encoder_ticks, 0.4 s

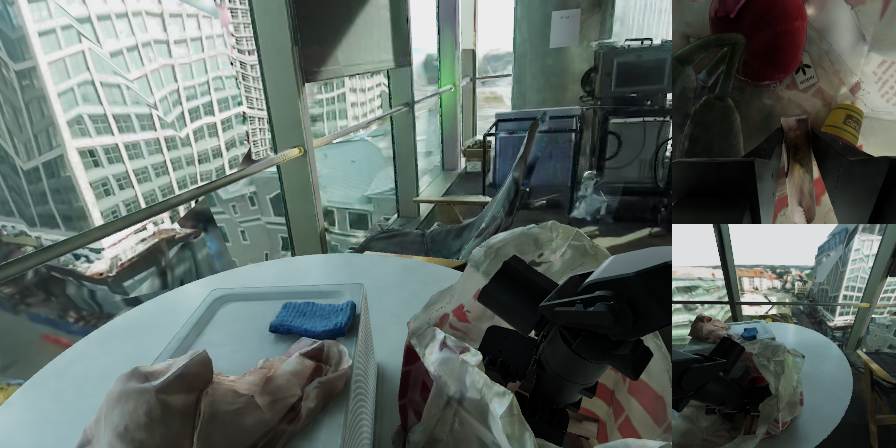R joints 8 105 66 -29 15 -16, 407 7 51, 39 -21 -89, 28 -90 34, 21. Camera 184 410 481, 79 -50 -35, -57 -82 -12
2133,3242,2802,1717,2223,1863,21

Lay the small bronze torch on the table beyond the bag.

2134,3202,2884,1597,2224,1864,0
